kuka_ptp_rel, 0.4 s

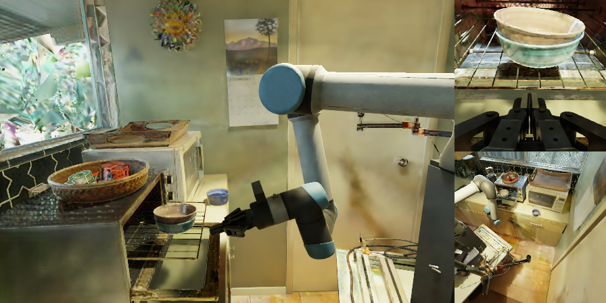R joints -202 -5 107 -262 -63 -10, 632 10 139, 94 11 -31, 12 -99 0, 1. Camera 512 642 496, 13 -97 -21, -99 -12 -4

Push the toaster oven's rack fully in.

PTP_REL {A1 0.49, A2 -0.22, A3 -0.89, A4 1.04, A5 -0.47, A6 0.19}
GRIP(0.3)
